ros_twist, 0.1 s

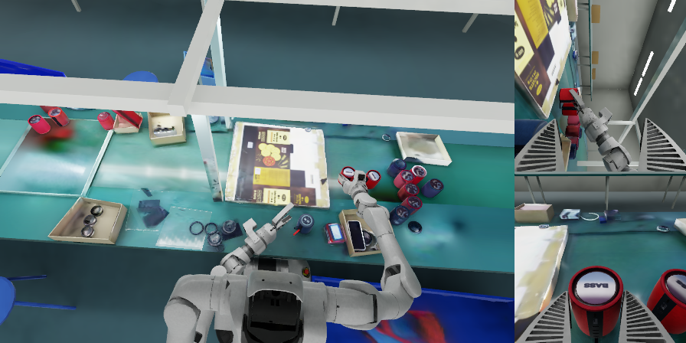R 695 -388 77, 81 -1 -59, -1 -100 0, 77. L 405 -75 200, 74 -67 3, 1 5 100, 119. Camera -106 44 1336, 53 3 -85, 9 -100 2

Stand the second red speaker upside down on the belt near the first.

right_twist: {linear: {x: 0.005, y: -0.004, z: -0.013}, angular: {x: 0.00, y: 0.00, z: 0.00}}
right_gripper: {position: 0.037}
left_twist: {linear: {x: 0.000, y: 0.000, z: 0.000}, angular: {x: 0.00, y: 0.00, z: 0.00}}
left_gripper: {position: 0.120}
